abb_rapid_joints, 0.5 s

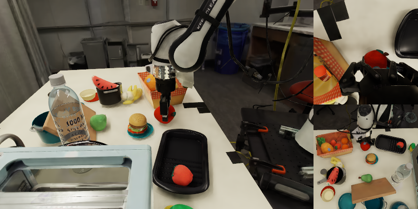R joints -6 21 2 -131 -1 151 -8, 522 -32 39, -3 0 -100, -10 99 0, 72. Camera 398 568 439, 23 -84 -50, -97 -25 -2
MoveAbsJ [-5.9,21.1,2.3,-131.1,-1.4,151.0,-7.6], vmax, fine, tool0;
g_MoveTo 71.7;

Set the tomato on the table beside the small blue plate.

MoveAbsJ [-5.2,22.4,1.5,-130.3,-3.0,151.9,-6.3], vmax, fine, tool0;
g_MoveTo 31.0;
